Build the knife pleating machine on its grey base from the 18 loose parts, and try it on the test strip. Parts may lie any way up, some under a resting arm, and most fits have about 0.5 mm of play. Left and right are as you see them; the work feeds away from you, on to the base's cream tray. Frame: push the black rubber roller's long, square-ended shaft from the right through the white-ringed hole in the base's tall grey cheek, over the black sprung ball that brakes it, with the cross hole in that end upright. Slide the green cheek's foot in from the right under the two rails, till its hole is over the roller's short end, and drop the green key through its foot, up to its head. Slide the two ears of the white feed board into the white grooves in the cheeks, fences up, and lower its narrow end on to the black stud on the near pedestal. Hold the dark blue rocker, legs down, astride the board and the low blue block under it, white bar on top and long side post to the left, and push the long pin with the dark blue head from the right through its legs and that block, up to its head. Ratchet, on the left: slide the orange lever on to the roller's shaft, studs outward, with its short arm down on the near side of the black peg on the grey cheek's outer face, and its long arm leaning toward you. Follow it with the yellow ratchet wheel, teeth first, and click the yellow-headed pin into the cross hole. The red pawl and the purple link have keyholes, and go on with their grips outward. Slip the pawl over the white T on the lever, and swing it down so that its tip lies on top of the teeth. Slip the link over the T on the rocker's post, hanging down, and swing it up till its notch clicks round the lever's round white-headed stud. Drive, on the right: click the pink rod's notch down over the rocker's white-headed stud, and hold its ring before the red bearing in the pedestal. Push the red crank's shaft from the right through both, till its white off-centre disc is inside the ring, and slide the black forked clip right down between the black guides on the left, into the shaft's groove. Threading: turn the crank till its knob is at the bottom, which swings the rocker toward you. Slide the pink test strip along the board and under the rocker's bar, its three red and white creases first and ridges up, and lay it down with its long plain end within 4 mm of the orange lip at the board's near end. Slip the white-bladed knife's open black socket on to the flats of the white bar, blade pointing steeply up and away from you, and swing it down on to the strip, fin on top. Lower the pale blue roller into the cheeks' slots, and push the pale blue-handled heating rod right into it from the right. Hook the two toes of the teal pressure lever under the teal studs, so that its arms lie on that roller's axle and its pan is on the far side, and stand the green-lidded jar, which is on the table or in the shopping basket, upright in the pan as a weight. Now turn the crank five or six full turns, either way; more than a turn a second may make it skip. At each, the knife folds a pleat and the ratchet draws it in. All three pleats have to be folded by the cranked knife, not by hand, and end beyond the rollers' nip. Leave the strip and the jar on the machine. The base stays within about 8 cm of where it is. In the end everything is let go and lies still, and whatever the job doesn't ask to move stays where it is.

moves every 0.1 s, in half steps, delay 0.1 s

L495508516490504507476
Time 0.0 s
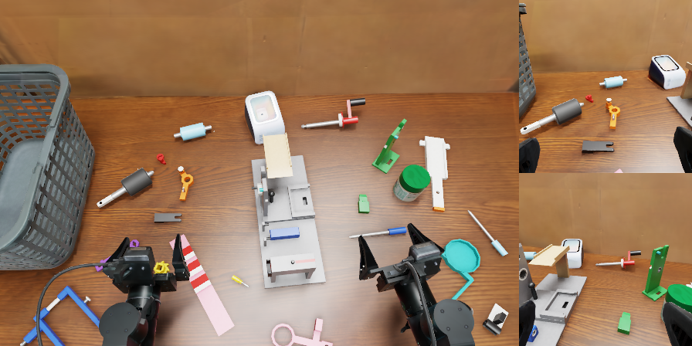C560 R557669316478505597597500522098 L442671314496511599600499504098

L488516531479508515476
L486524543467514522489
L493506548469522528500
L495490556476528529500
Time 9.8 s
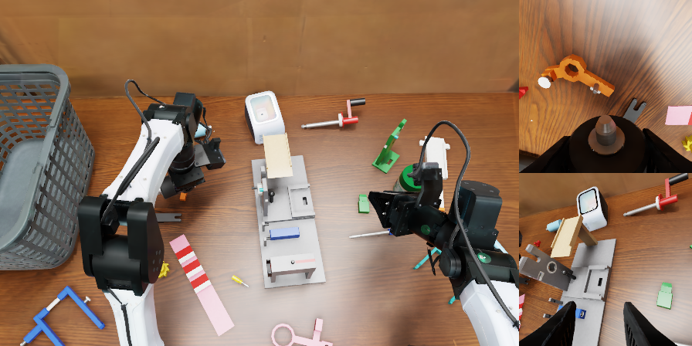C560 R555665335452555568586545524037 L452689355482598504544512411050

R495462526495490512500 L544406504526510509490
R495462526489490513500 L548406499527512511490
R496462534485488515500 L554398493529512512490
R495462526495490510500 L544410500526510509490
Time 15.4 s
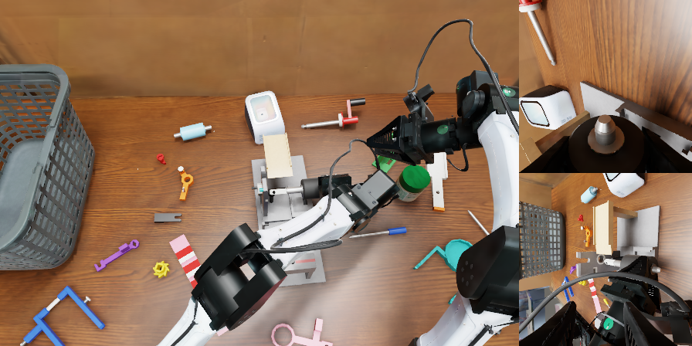C560 R552652354424561522563577505037 L534695355486570570506571430050

L498488504
L502490502
L502492502
L504492502
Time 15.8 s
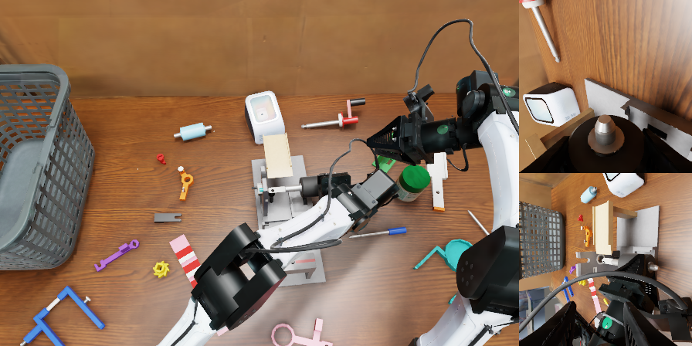C560 R552652354424561522563577505037 L533695355485569571505572431050

L504492500
L504492502
L504492502
L504494502
L504494500
L504494502
L502494502
L502494502
L502496500
L502496500
L502496500
L502496500
L502496500
L498492502500500496490
L496486502498500494490
L490488503498500494490
L486490503
L482490501498498496490
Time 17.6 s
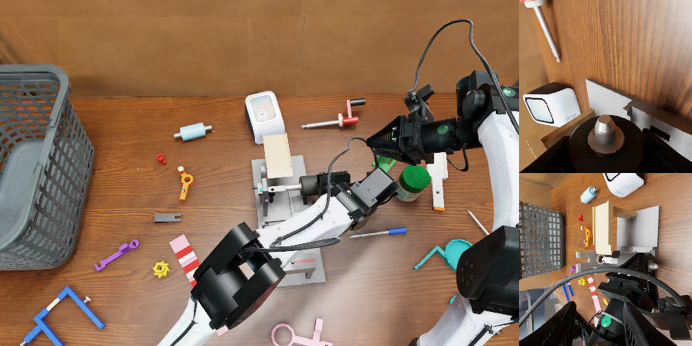C560 R552652354424561522563577505037 L533694357486569571507573432050

L478494495
L479500491
L483504489
L487504489
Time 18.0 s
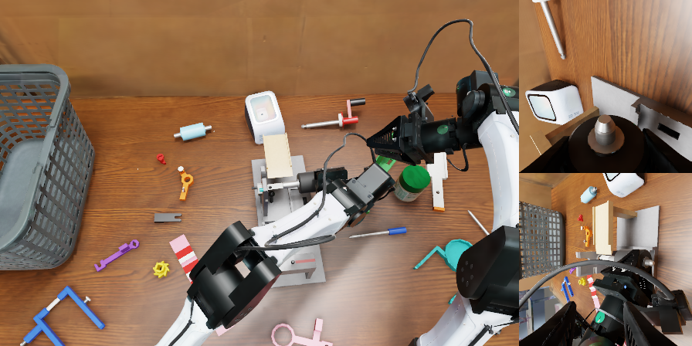C560 R552652354424561522563577505037 L532693357486568572509573432050

L489502491
L489502491
L489502491
L492502492
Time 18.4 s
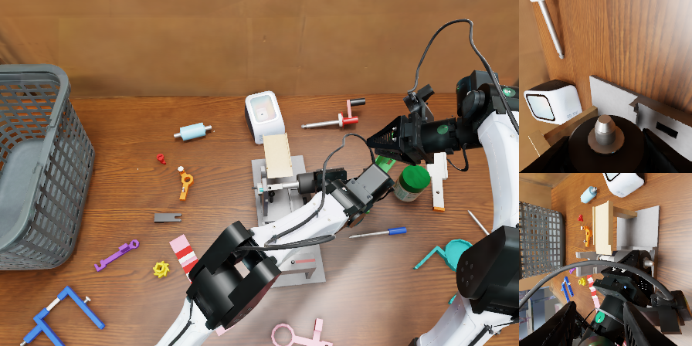C560 R552652354424561522563577505037 L531693357486569571508572431050

L494500496
L498502498
hold
hold
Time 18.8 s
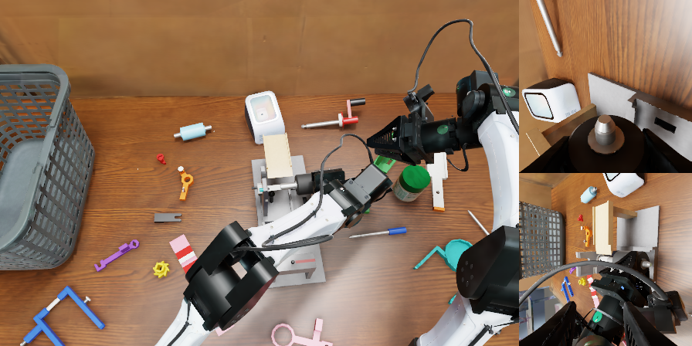C560 R552652354424561522563577505037 L530693356486569571509572431050

hold
L498502496
L494502494
L492500494500504500490
L492500494
L488502497
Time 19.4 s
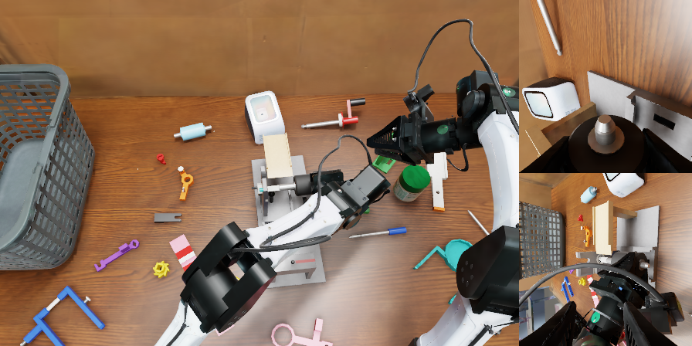C560 R552652354424561522563577505037 L529692355487569571508572431050

L486504497
L486502499
L486502499
L486502499
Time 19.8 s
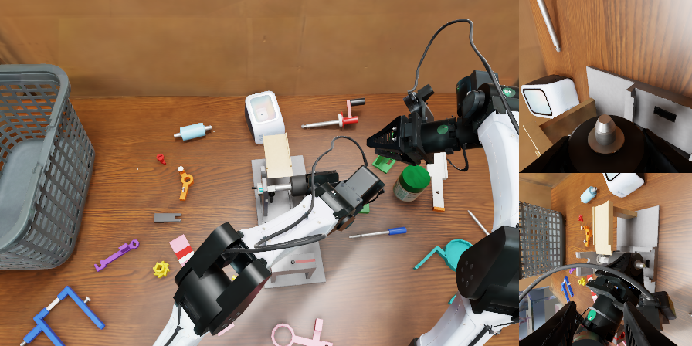C560 R552652354424561522563577505037 L527693355487570571508572431050

L488502499
L486502499
L486502499
L486502499
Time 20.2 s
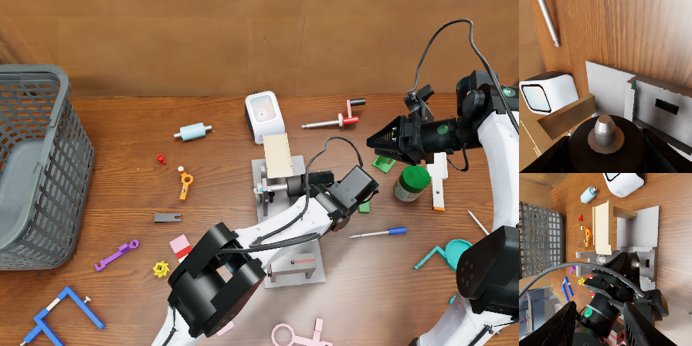C560 R552652354424561522563577505037 L524693355487570571508572431050

L484502499
L484502499
L486502499
L486502499
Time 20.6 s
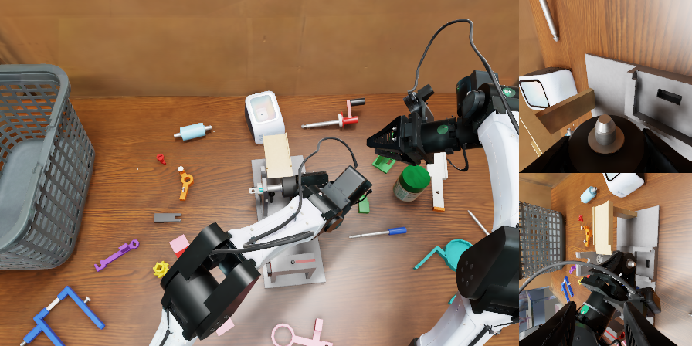C560 R552652354424561522563577505037 L521693355488570571508572431050

L484502499
L480504499
L480504499
L482504501
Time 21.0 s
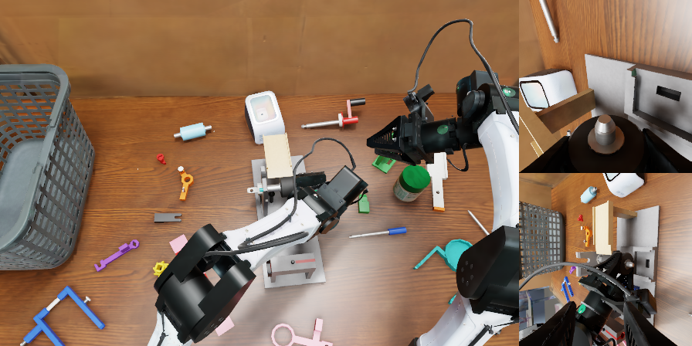C560 R552652354424561522563577505037 L520692354490570571508571430050

L490504501
L494502500
L494504500
L494504500
L494502500
L494502500
L496502500
L496502500
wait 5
L498500500500500500514
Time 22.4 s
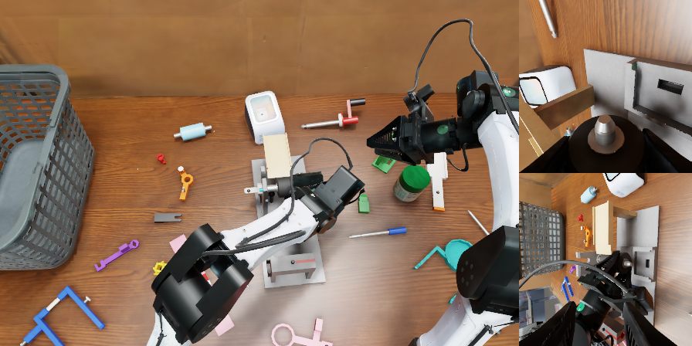C560 R552652354424561522563577505037 L519692354489570571508571430050

L500498500500500500510
L504498500500502498506
L510502497498504494500
L510502497498504494500
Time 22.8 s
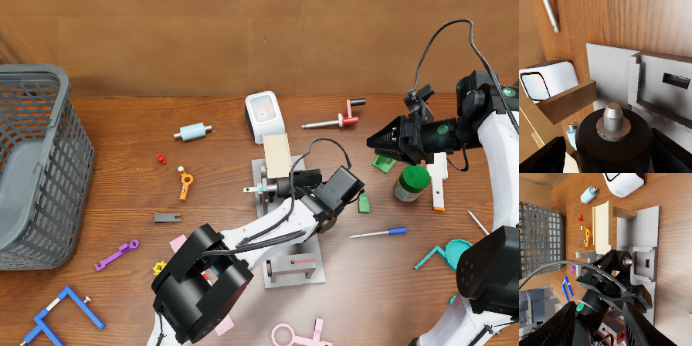C560 R552652354424561522563577505037 L518692355486569571507573432060

L510502497498504494500
L512502497498504494500
L510502497496504494500
L510502497496504494500
L510502497498504494500
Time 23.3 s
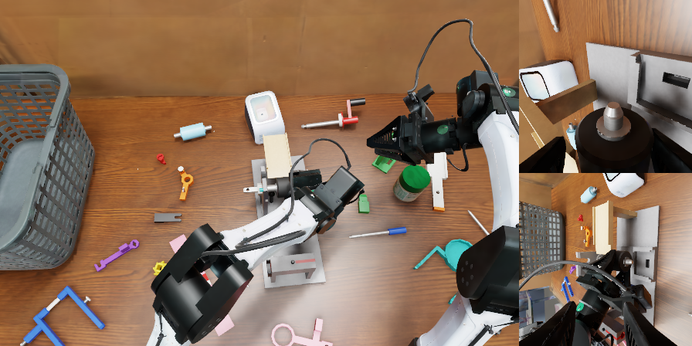C560 R552652354424561522563577505037 L518692354486569571507573432060

L510502497498502496500
L506504498
L506504500
L504504500
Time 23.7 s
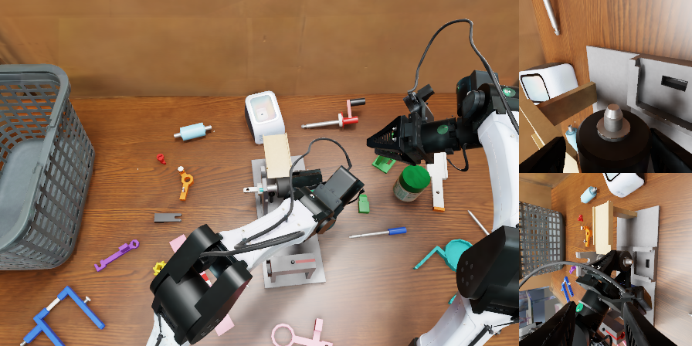C560 R552652354424561522563577505037 L519692354488569571508572431060

L504502500
hold
hold
hold
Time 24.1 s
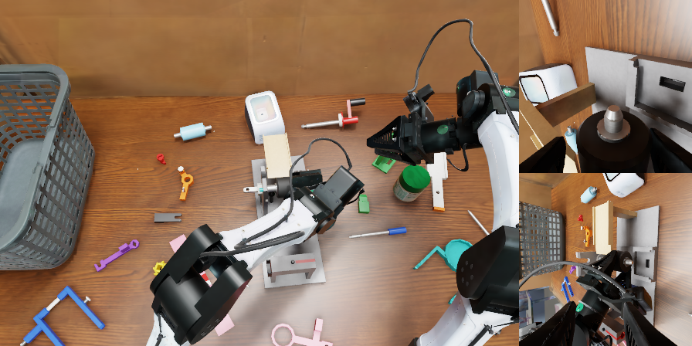C560 R552652354424561522563577505037 L519692354488570571508572431060

hold
hold
L504500502
hold
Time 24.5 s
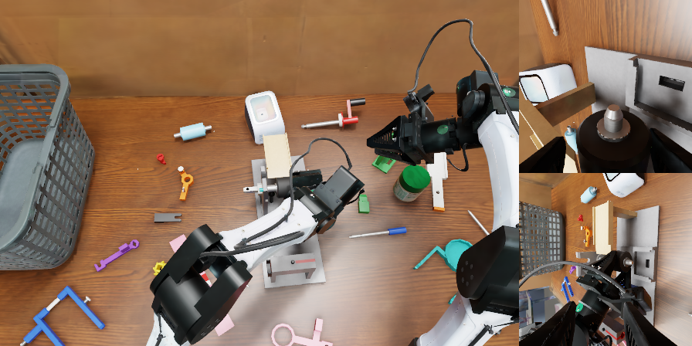C560 R552652354424561522563577505037 L519692354488570571508572431060

hold
hold
L500504500
L500506500
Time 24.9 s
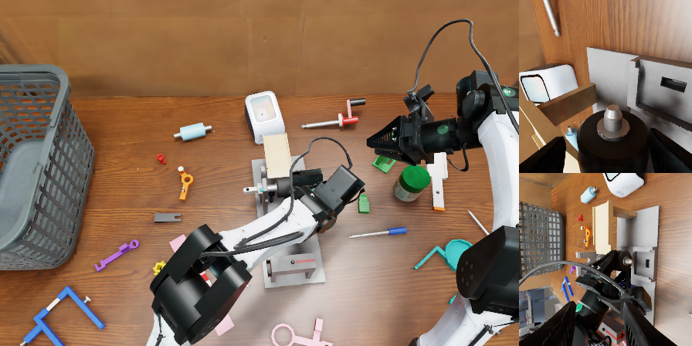C560 R552652354424561522563577505037 L519691354489569571508572431060

L498506500
L503492486498502500500
L508478468
L510464457
L516446453
L491424476503492482500
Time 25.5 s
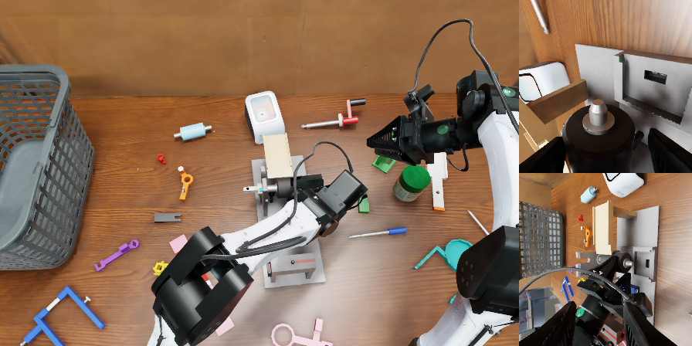C560 R552652354424561522563577505037 L519691349486572568505569428060

L464418500498482468500
L466434508498484470500
R494510500512490495500 L457438512494480466500
R488520499522480491500 L452442505490480464500
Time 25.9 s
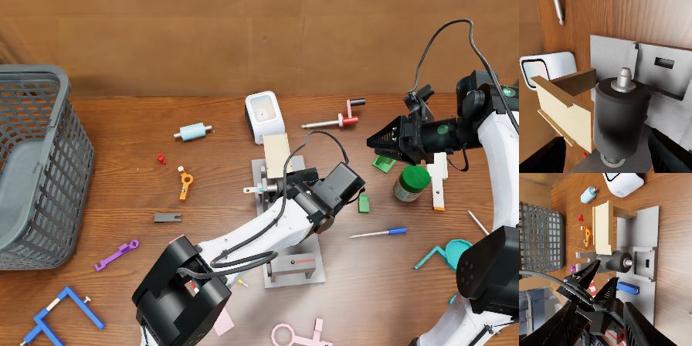C560 R552653355424561522563577506037 L514682349489574567519567429060

R482528495531470484500 L446434501488478457500
R479530491537466482500 L444422503491476452500
R473526489541462480500 L446422495491476450500
R473526487541462480500 L447426489489476450500
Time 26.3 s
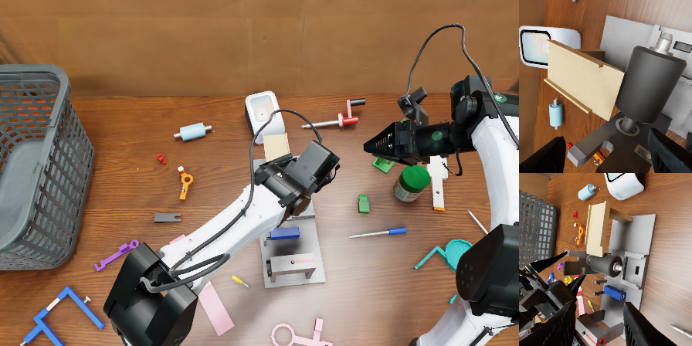C560 R551658355425563522567570525037 L504673351494579561542557430060

R473526489543462480500 L449432483487476451500
R473530489541462480500 L451432479489476450500
R473530489541460480500 L452432473489476450500
R473530489541460478500 L452434469489478450500
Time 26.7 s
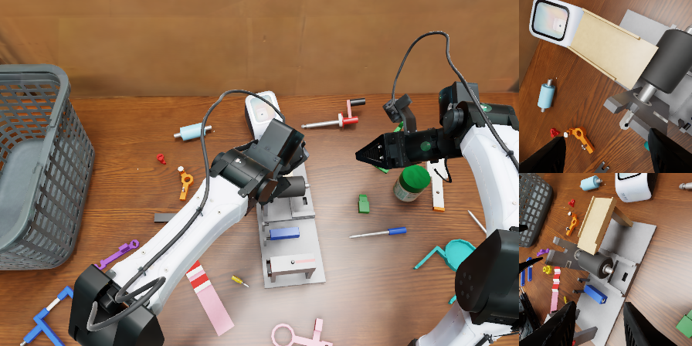C560 R548662354427565523566557549037 L493663349502583556563542435060

R475530489541462478500 L454440464491478450500
R475530489541462478500 L456446462491478450500
R475530489541462480500 L457460454487478451500
R475530489539462480500 L459476446483478453500
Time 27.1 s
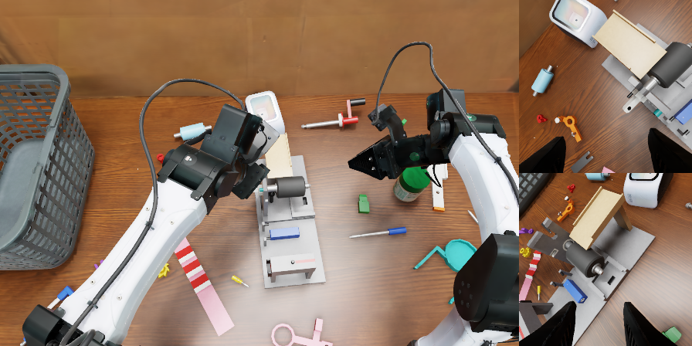C560 R545667354430567525561538570037 L484652346514581557581524446060

R473530487539462480500 L461490442482480455500
R473530489539462478500 L465496440481480453500
R473530487539462478500 L469498440483480453500
R475532489539462478500 L473502437483480453500
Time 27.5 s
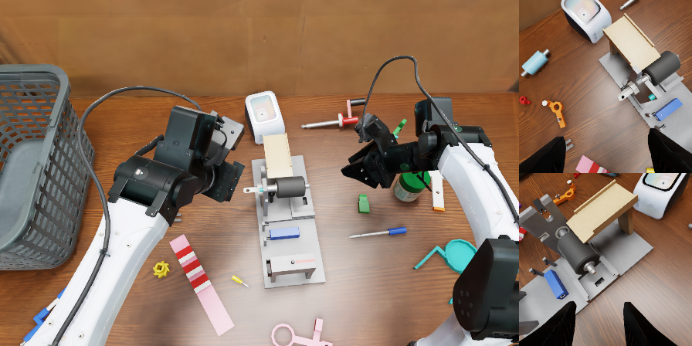C560 R542672354432568527551517585037 L476648340524580555591502458060

R477532489539462478500 L476508435483482453500
R477532489539462478500 L479514437483482451500
R475532487539462478500 L483520439483482451500
R475532487539460478500 L489522441485482451500
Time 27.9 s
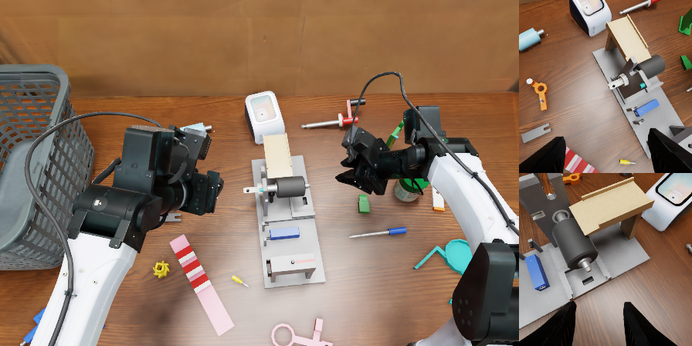C560 R539676353434569530536495593037 L469647332534576556594479472060

R475532487539462478500 L493528440485484451500
R475532489539462478500 L495534440485484449500
R475532487537462478500 L497542440485486449500
R475532489537462478500 L501546440485486447500
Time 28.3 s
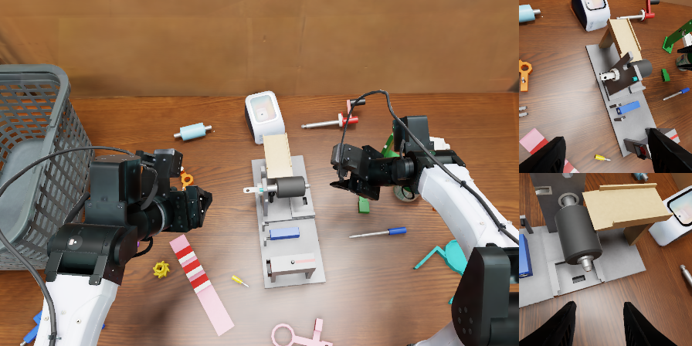C560 R536681353436569532518473595037 L465650324543569558589457485060

R475534489539462478500 L505550440487488447500
R477534487539462478500 L507552442487488447500
R483524487525472485500 L511552443487490449500
R487512489513482489500 L513550449487494453500
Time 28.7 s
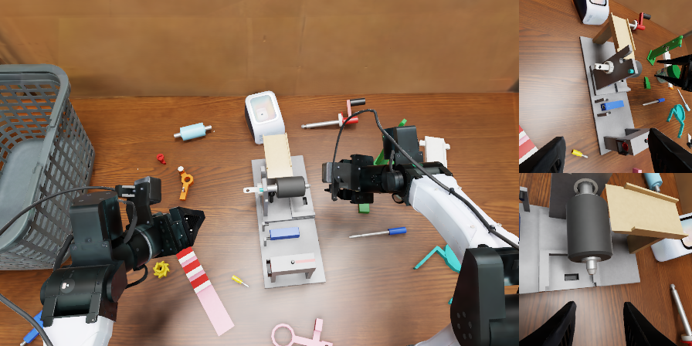C560 R534686352436569534500456590037 L463657317551559562577437497060

R490504495508490494500 L514544455490496458500
R490504495506492496500 L514538463490498464500
R490504495504494496500 L514532467492500470500
R492504492502494498500 L515530473495502476500
